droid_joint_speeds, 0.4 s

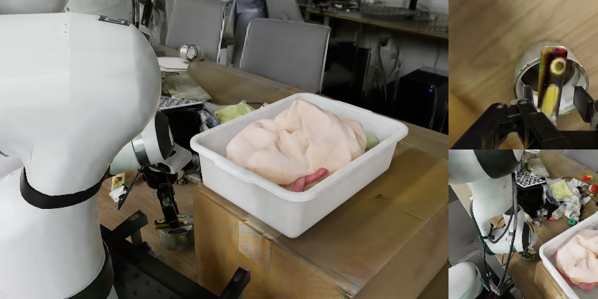R joints 52 55 -14 -126 -7 181 90, 408 268 67, 13 -11 -98, 62 78 -1, 46. Camera -128 -343 721, 66 56 -50, 65 -76 0

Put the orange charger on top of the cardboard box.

[0.01, -0.02, -0.01, -0.02, 0.00, 0.00, 0.00, 0.46]
